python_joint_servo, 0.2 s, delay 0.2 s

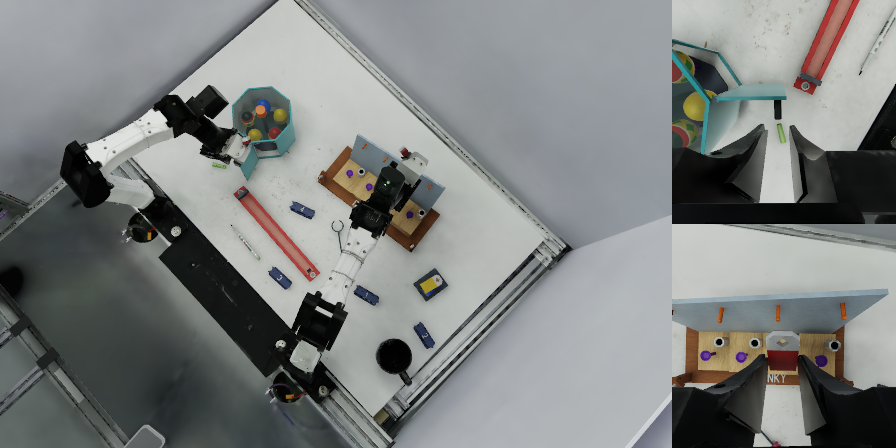R joints 19 111 96 -27 8 8, 505 -152 187, 75 12 -65, 14 -99 -1, 29. L joints -4 76 62 -61 32 61, 248 229 149, 17 -53 -83, -94 -34 3, 25. Camera 116 -321 1487, 15 16 -98, 72 -70 0
right.servo_j([0.326, 1.935, 1.682, -0.476, 0.140, 0.133])
right.gripper.move(0.029)
left.servo_j([-0.062, 1.333, 1.081, -1.071, 0.560, 1.070])
left.gripper.move(0.025)

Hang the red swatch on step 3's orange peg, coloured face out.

right.servo_j([0.334, 1.984, 1.665, -0.363, 0.158, 0.131])
right.gripper.move(0.000)
left.gripper.move(0.026)
